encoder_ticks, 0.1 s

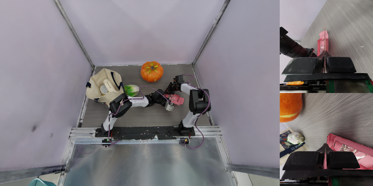R joints 2 100 57 -20 -26 34, 356 -202 39, 39 45 -81, -32 -75 -57, 1. L joints -61 122 79 13 24 60, 241 -225 82, 2 -89 -45, -70 31 -65, 1. Camera -170 16 951, 50 2 -87, -1 -100 -3
2068,3190,2692,1825,1756,2439,1,1352,3434,2944,2202,2316,2730,1

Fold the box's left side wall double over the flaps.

2045,3171,2678,1813,1732,2425,0,1352,3433,2948,2186,2310,2722,0
